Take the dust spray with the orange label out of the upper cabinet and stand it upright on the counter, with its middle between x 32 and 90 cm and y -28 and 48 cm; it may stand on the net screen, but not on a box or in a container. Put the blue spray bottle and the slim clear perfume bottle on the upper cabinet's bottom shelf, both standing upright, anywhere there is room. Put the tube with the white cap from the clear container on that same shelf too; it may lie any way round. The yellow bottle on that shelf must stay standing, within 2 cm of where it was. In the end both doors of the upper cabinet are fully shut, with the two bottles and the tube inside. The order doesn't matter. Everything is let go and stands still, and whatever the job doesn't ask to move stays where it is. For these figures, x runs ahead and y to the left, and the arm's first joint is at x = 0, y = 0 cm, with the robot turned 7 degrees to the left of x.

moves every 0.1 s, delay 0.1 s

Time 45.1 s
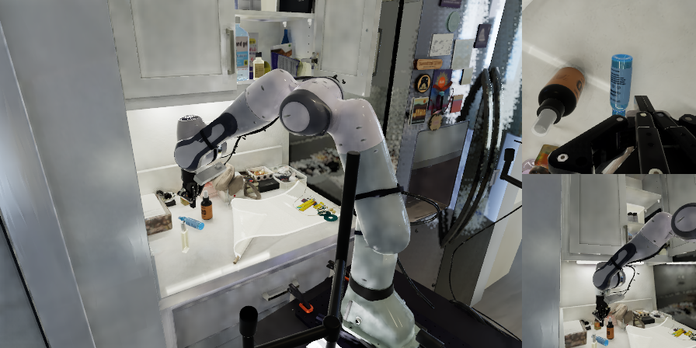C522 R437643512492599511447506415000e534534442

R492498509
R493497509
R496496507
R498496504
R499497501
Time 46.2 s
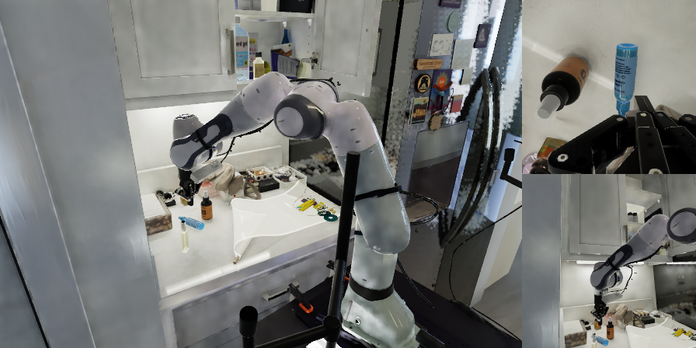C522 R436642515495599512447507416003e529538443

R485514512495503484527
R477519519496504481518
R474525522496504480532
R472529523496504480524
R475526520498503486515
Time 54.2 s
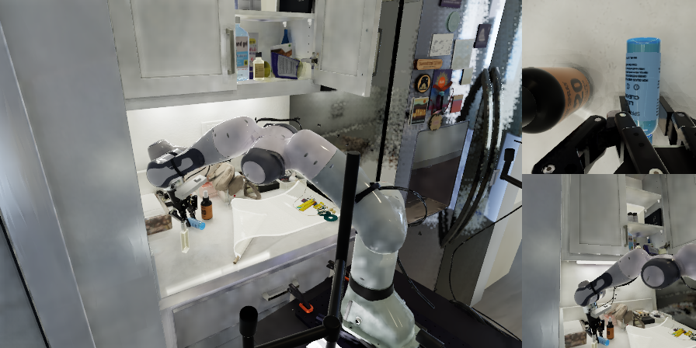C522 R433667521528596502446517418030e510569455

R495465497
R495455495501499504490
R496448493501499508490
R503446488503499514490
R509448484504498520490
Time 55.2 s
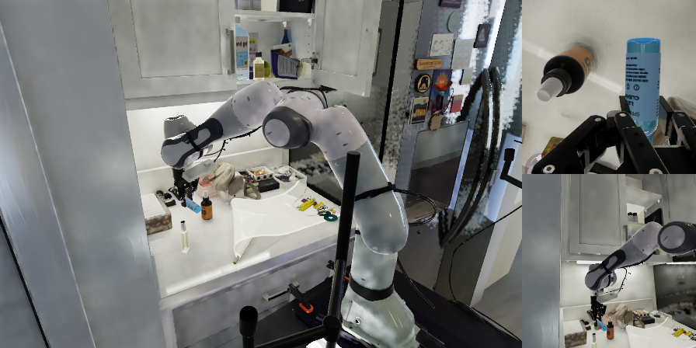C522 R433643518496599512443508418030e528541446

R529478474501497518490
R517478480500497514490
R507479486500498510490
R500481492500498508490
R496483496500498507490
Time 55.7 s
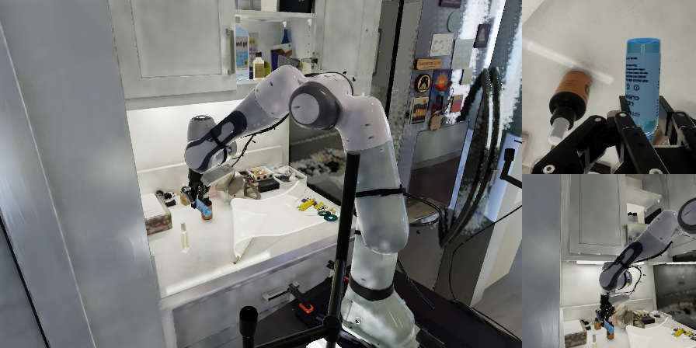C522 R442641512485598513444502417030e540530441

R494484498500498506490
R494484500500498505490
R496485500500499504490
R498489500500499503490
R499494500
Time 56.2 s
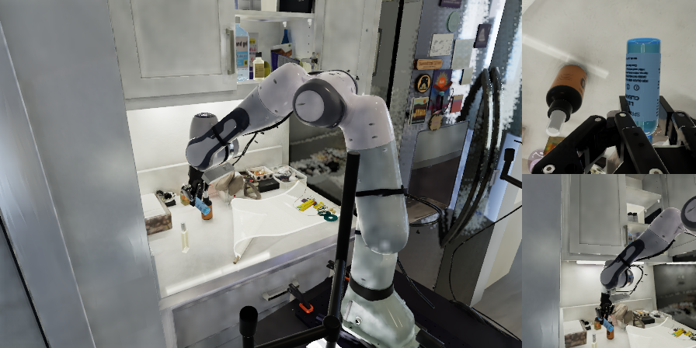C522 R440638512480597513445500417030e543529441

hold
R500502501
R500503501
R500502501
R499502502
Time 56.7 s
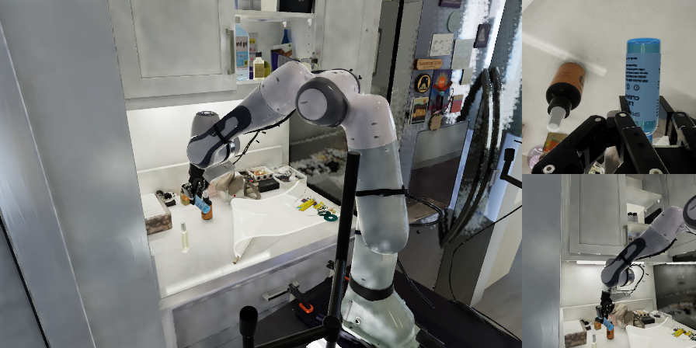C522 R441637511479597513445499416030e544528440

R499501502
R499501502
R499501502
R499501502
R499501502
R499501502
R498501501
R498501501
R498501501
R498501501
R498500501
R498500501
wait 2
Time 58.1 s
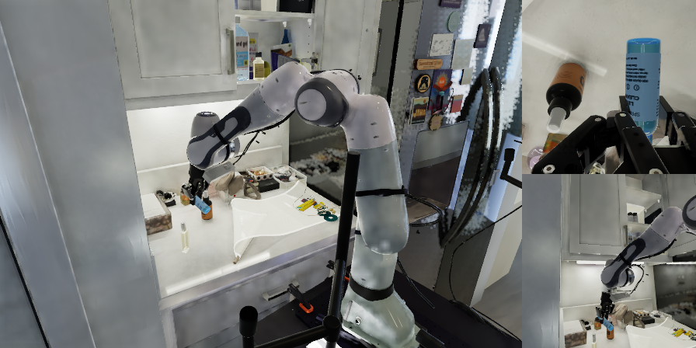C522 R441637512479597513445499416030e543528440

hold
hold
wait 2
R507489502502499502490
R513478505503498504490
R525458509507495508490
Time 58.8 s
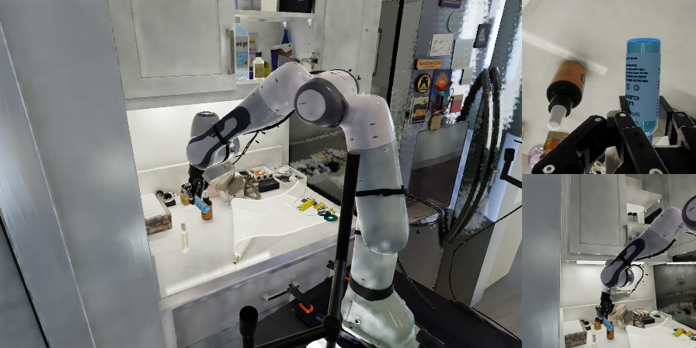C522 R440636513478597514445500416030e546527440

R538441510509493511490
R550428509511492513490
R558422507511492515490
R562421505511493515490
R562422503512494516490
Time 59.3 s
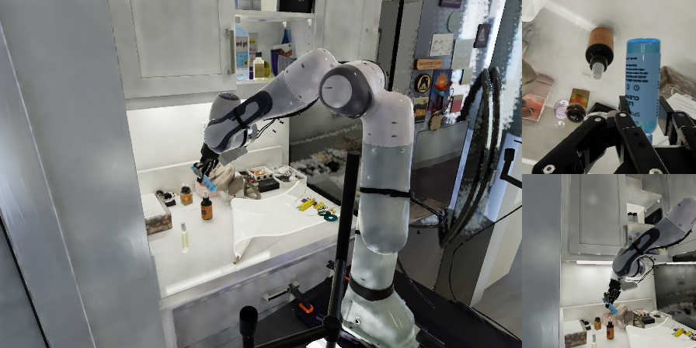C522 R451612522462589524451503413030e563522436

R560424502512497516490
R558426502512499516490
R556427502512501516490
R555428503512503516490
R554428504512505515490
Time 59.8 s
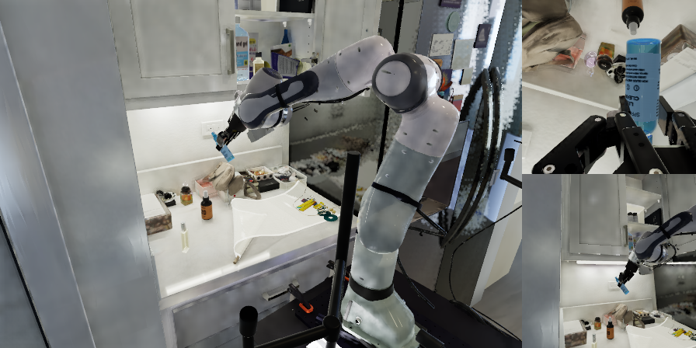C522 R469583529445575537449505414030e588519428

R554428506512507515490
R552428507513510515490
R550427507513512515490
R548428507513514515490
R546429508513516515490
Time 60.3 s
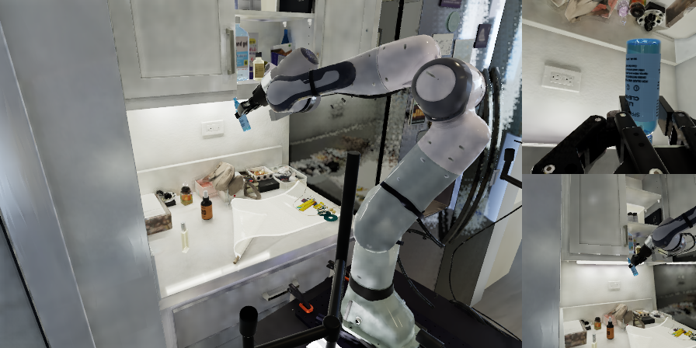C522 R486555536437556555437506422030e603522417

R545431509513518515490
R544432510513519514490
R543434511512519513490
R541434513512519513490
R530442523511517512490
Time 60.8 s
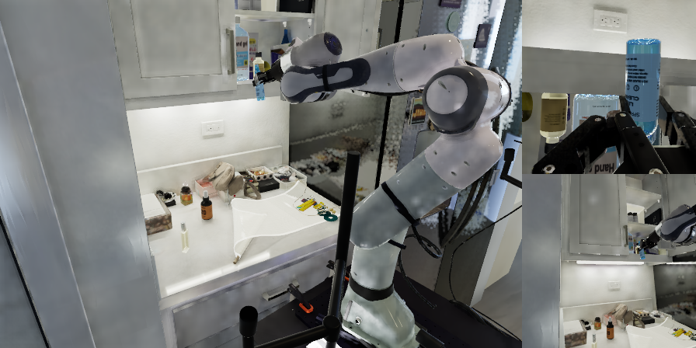C522 R503528543443533575421502439030e602523406

R518450532510515510490
R499470539506510506490
R484486545504506503490
R474497548502503501490
R470501549
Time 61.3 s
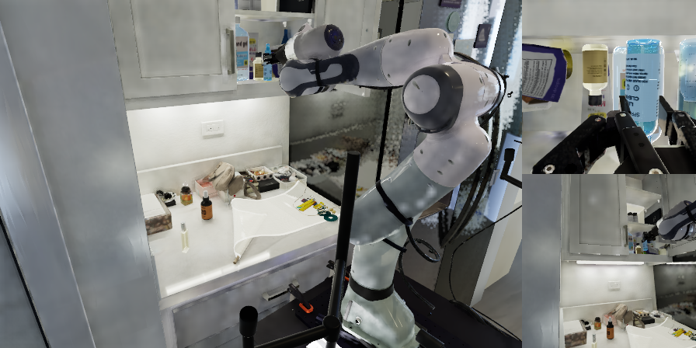C522 R506516555450522584414499449030e593521407

R470501548
R471500547
R472499545
R473499544
R477501538
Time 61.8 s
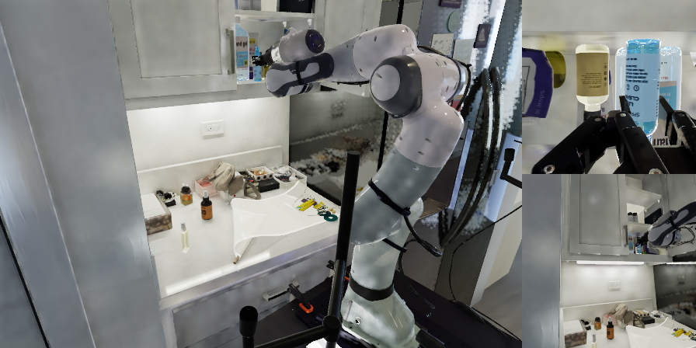C522 R497519570451523584413500450030e583518422

R481503532
R487505521
R492508513
R496508506
R498508503
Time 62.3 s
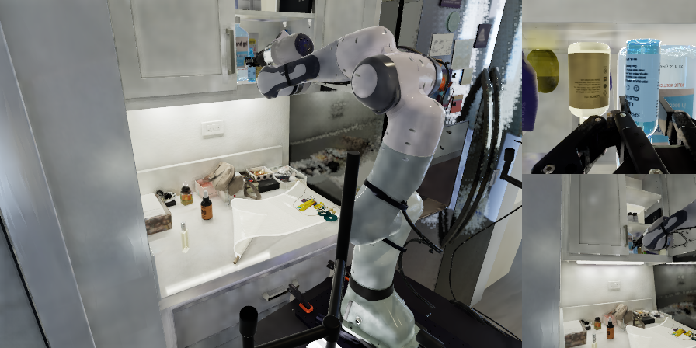C522 R492519578451521585413500450030e578518430

R499508501
R499508501
R499508501
R499508501
R499508501
R498508501
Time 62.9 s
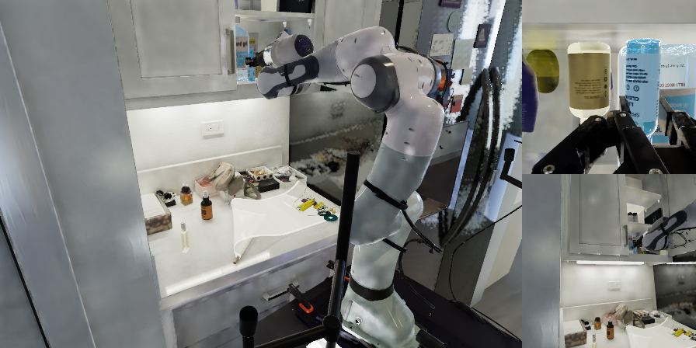C522 R492519579451520585413499450030e578518430

R498508501
R500506501499500499515
R502504501499500499515
R502504501499500499515
R502503500499500499508
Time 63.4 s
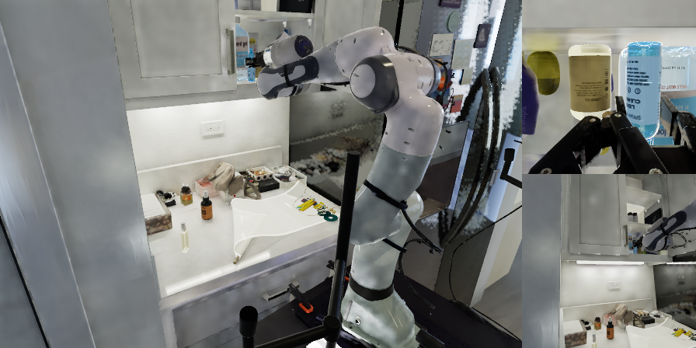C522 R493521580452521585413499451045e578518430

R506495487
R512490474
R522487456
R531487440
R538490427
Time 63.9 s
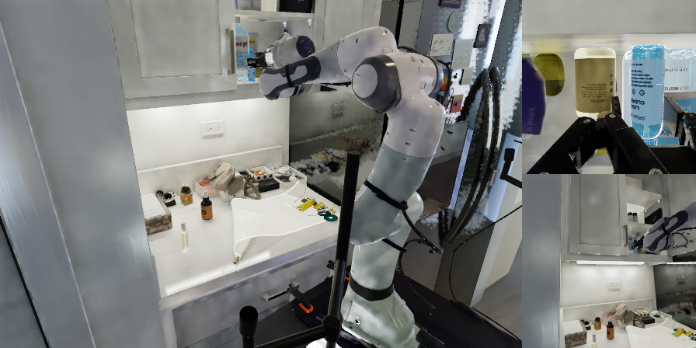C522 R496519575452520585413499451045e581519425

R542494420
R536509414498498496500
R528522411496496495500
R508543417494493492506
R491558424493490491506
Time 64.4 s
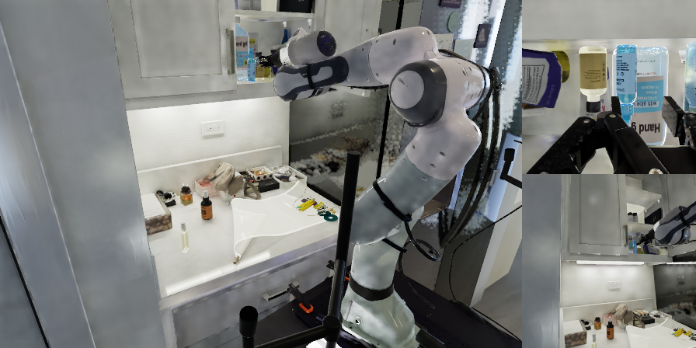C522 R505521551450523583414499449047e593521407

R477568432493488490507
R469572439493487489500
R467571443493486489506
R467569446494486489500
R467566447494485489505
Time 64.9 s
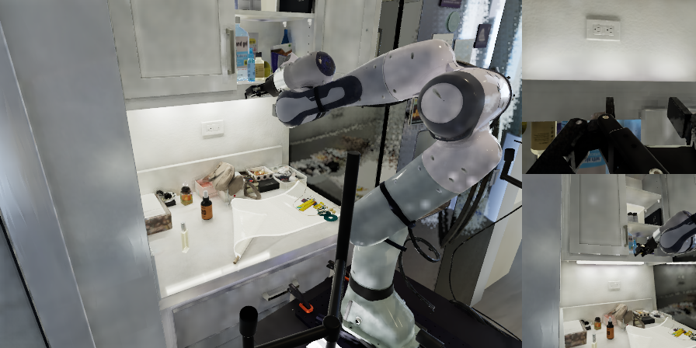C522 R492548531441538572423501436058e600524401

R467564447495485489500
R467563448495485490500
R466564451496485490500
R464565453496484491500
R463564455496484491500
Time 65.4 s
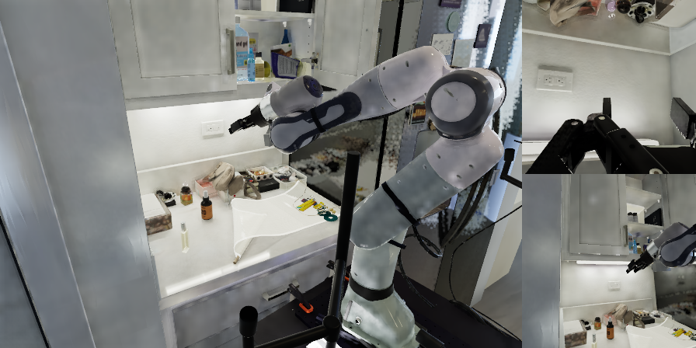C522 R477577511435553555437503422061e600523407

R461564456496484492500
R461563457497485493500
R460563458497486493500
R460564459496486493500
R459564460496488493500
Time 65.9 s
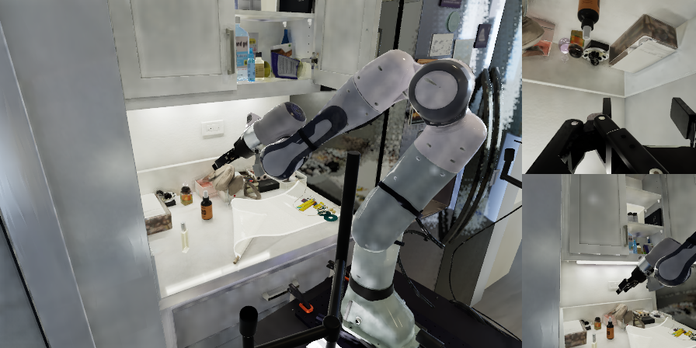C522 R464600496433563540451503413061e592520417

R459564461496489493500
R460559464496491493500
R460554466496493494500
R462543472496495496500
R465535475496496497500
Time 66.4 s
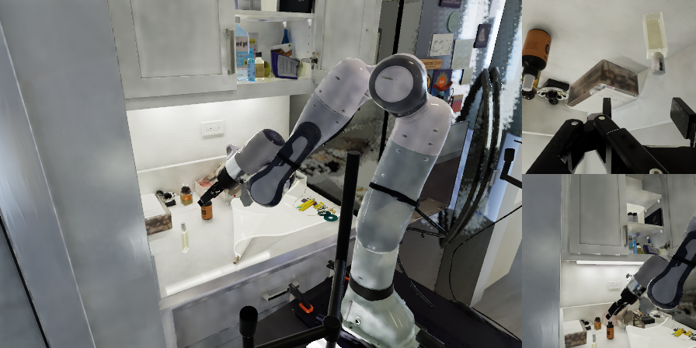C522 R453625481436572528461501408061e575518427

R472524483497497498500
R477516487498498499500
R483506492
R488499495
R492494497
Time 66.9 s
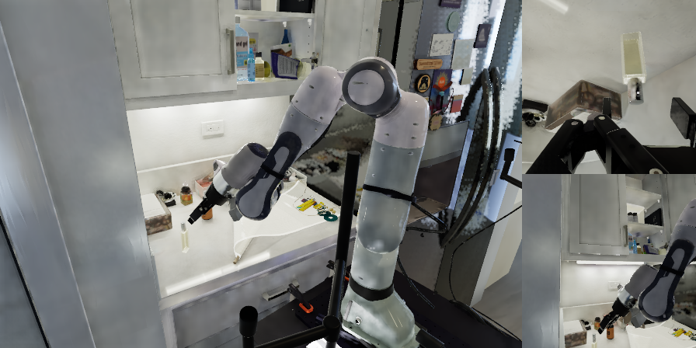C522 R447634476439575524463499407061e563520431

R494492498
R495491498
R495491498
R496492498
R498494498
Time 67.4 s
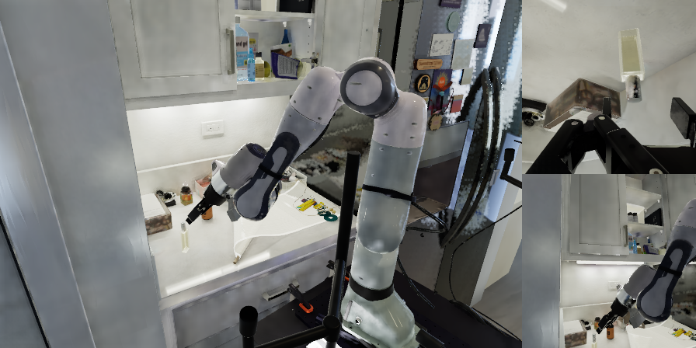C522 R445633476438575524463499407061e563520431

R500496499
R501498499
R502498500
R502498500
R502498500
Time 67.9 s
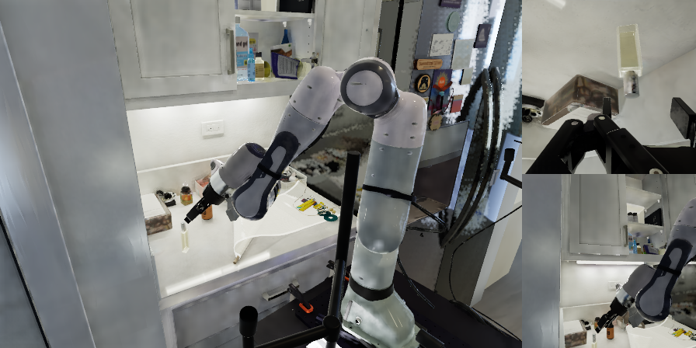C522 R445632476437574524464500407061e563520431

R502499499
R502500499
R502501499
R503502499
R503502499
R502501499
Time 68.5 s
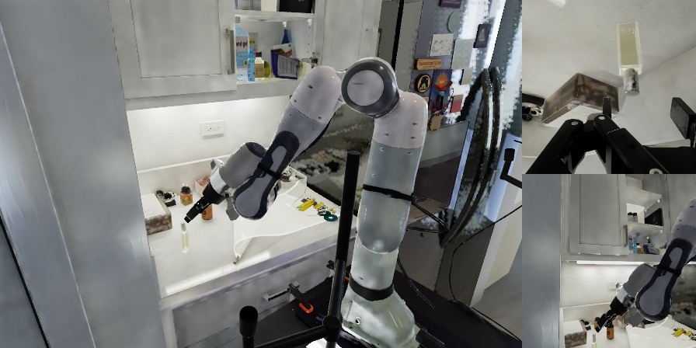C522 R445632476437574524464500407061e563520431

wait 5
R497509502
R494518503
R487532505
R481544508
R473548510500499501495
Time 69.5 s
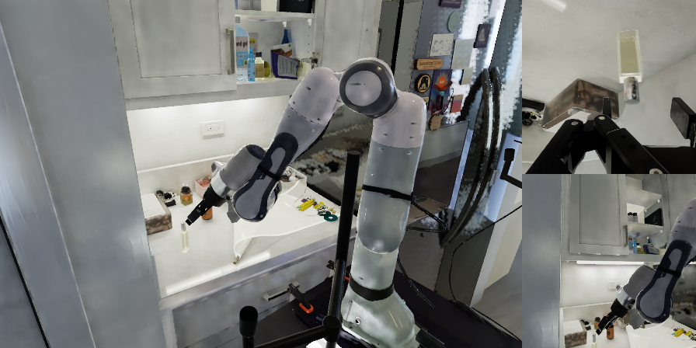C522 R445637476438575524464500407061e559521432

R467549512500499501495
R465543514
R465537514
R470529513
R474522512
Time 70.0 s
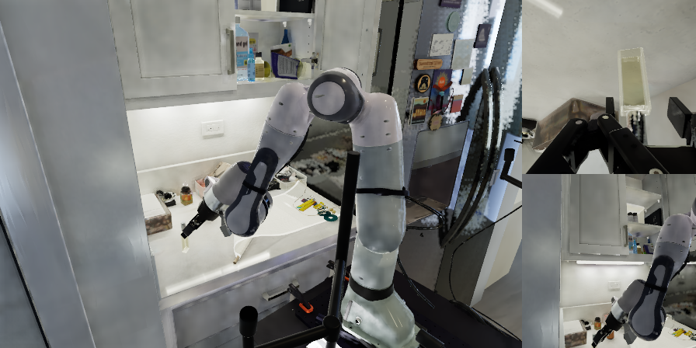C522 R438650478439576523464499407055e545527438

R481515509501500502491
R485510507501500502491
R489507506501500502494
R491506505
R492506505
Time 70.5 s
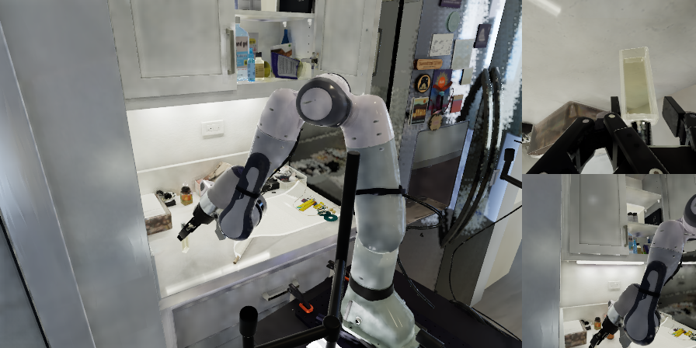C522 R435652479439575523464499407046e540530440

R492507505
R493507504
R495506504
R497503503
R499500502
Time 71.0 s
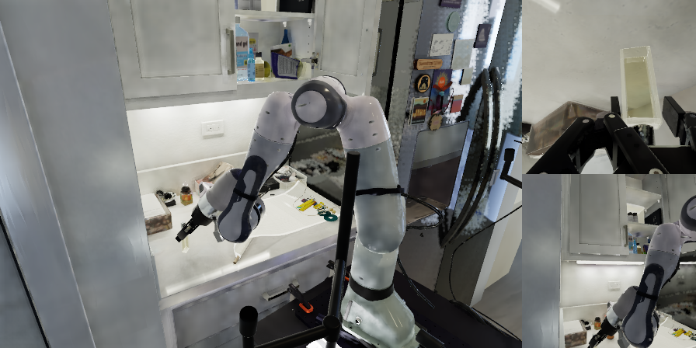C522 R433654480437574523464499407046e538531441

R501498501500500500460
R502497501500500500460
R502498500500500500460
R502498499500500500462
R502498499500500500462
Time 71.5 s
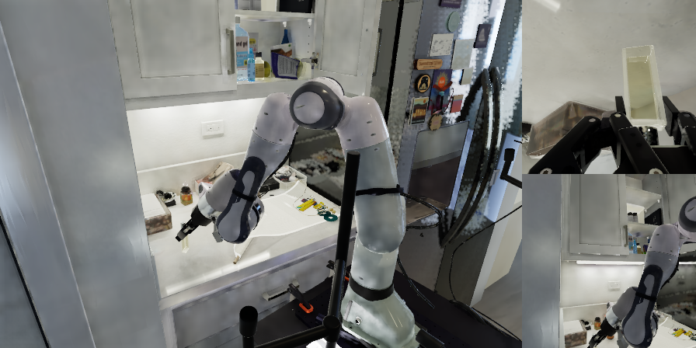C522 R433654481437574524464499407038e538532441

R502498499500500500462
R502498499
R502498499
R502487499
R502476499
R505459498
R510448496
R514447494
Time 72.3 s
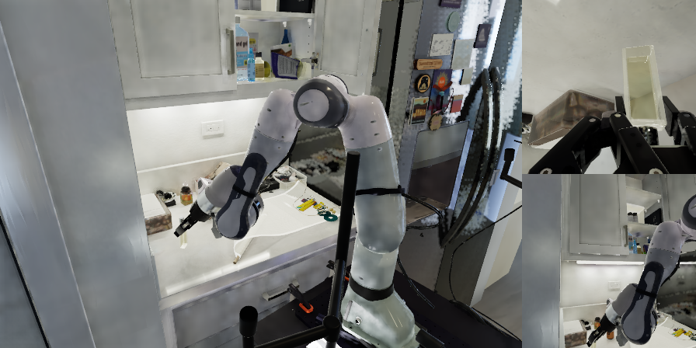C522 R431646481436573524464500407038e542529439

R517450493
R517462493
R516473493499500497490
R512486494498500497490
R509494494
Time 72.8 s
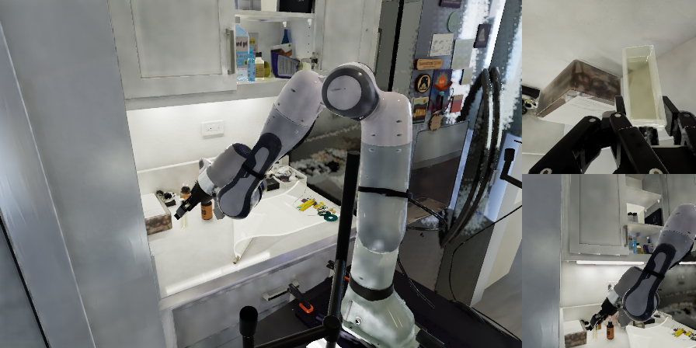C522 R435632481436573525464500407038e554523434

R506499495
R505501496
R504501496
R503501496
R502499497
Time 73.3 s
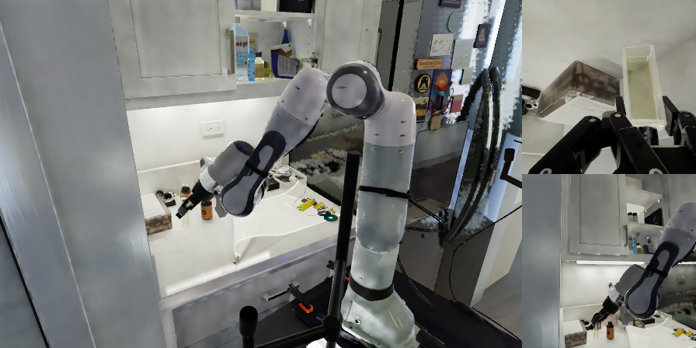C522 R436632480437574524465500406038e556522434

R502498498
R501498499
hold
hold
hold
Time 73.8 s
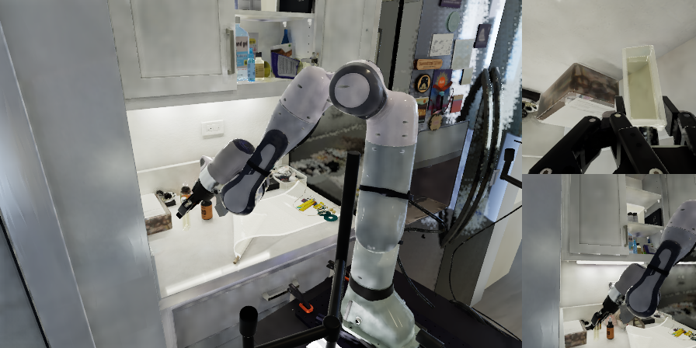C522 R436631480438575523464499407038e559521433

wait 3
R505491505500502501490
R511481511500504501490
R522462520501507500490
R532447528500510500490
R540434532501512500490
R545428532501513500490
